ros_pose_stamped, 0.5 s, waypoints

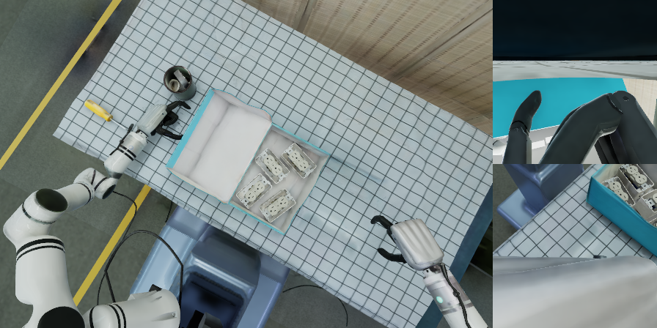R 369 -307 192, -37 44 -82, 77 64 0, 64, tips -23 85 127, -37 136 142, -31 78 85, -43 79 67, -60 77 59. L 427 319 39, 34 -91 -24, 94 35 0, 84, tips 14 79 136, 27 148 147, 30 81 88, 41 81 70, 55 84 57. Camera 346 61 905, 6 3 -100, 45 -90 0
right_pose: {position: {x: 0.3691, y: -0.3073, z: 0.1919}, orientation: {x: -0.406, y: -0.863, z: -0.126, w: 0.273}}
right_gripper: {position: 0.0637}
right_thumb: {thumb_x: -0.0225, thumb_y: 0.0854, thumb_z: 0.1269}
right_index: {index_x: -0.0368, index_y: 0.1364, index_z: 0.1419}
right_middle: {middle_x: -0.0313, middle_y: 0.0779, middle_z: 0.0848}
right_ring: {ring_x: -0.0432, ring_y: 0.0792, ring_z: 0.0670}
right_little: {little_x: -0.0604, little_y: 0.0771, little_z: 0.0593}
left_pose: {position: {x: 0.4266, y: 0.3191, z: 0.0392}, orientation: {x: 0.449, y: 0.648, z: -0.350, w: 0.506}}
left_gripper: {position: 0.0836}
left_thumb: {thumb_x: 0.0143, thumb_y: 0.0785, thumb_z: 0.1356}
left_index: {index_x: 0.0266, index_y: 0.1480, index_z: 0.1471}
left_middle: {middle_x: 0.0302, middle_y: 0.0808, middle_z: 0.0878}
left_ring: {ring_x: 0.0409, ring_y: 0.0808, ring_z: 0.0698}
left_little: {little_x: 0.0549, little_y: 0.0837, little_z: 0.0567}

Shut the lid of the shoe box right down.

right_pose: {position: {x: 0.3693, y: -0.3080, z: 0.1919}, orientation: {x: -0.404, y: -0.863, z: -0.127, w: 0.274}}
right_gripper: {position: 0.0700}
right_thumb: {thumb_x: -0.0226, thumb_y: 0.0851, thumb_z: 0.1272}
right_index: {index_x: -0.0368, index_y: 0.1351, index_z: 0.1419}
left_pose: {position: {x: 0.4439, y: 0.3011, z: 0.0385}, orientation: {x: 0.447, y: 0.648, z: -0.350, w: 0.507}}
left_gripper: {position: 0.0895}
left_thumb: {thumb_x: 0.0142, thumb_y: 0.0789, thumb_z: 0.1353}
left_index: {index_x: 0.0268, index_y: 0.1474, index_z: 0.1472}
